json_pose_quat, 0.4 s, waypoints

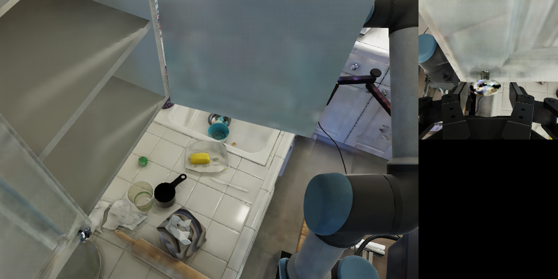R 266 -276 517, 0 64 -77, 100 -2 -1, 48. Camera 327 313 1263, 15 -50 -85, -96 -29 0
{"arm": {"position": [0.266, -0.276, 0.517], "rotation": [0.241, -0.672, -0.658, -0.239], "gripper": 0.048}}

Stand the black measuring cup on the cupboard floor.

{"arm": {"position": [0.267, -0.364, 0.390], "rotation": [0.165, -0.827, -0.492, -0.216]}}
